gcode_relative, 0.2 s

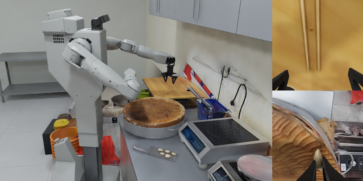R 291 216 167, 1 0 -100, -35 94 0, 10. L 617 593 201, 0 -3 -100, -76 65 -2, 89. Camera 563 -1684 935, -11 93 -34, 99 12 0

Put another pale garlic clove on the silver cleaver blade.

T1 G91 G1 X2.3 Y-6.7 Z-1.8 A0.0 B0.0 C0.0 S0.0
T2 G91 G1 X0.0 Y0.0 Z0.0 A0.0 B0.0 C0.0 S90.0
